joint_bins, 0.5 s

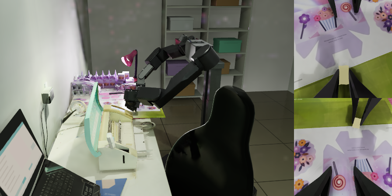R joints -54 55 95 -82 -33 36 -8, 368 -217 20, 10 72 -68, 100 -8 6, 38. L joints 50 -2 -64 53 25 -64 -35, 413 -102 21, -17 -52 -84, -94 35 -2, 16. Camera 502 1789 805, -9 -94 -34, -100 9 0

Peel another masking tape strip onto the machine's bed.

128 128 128 128 128 128 128 97 129 127 130 134 141 128 114 28
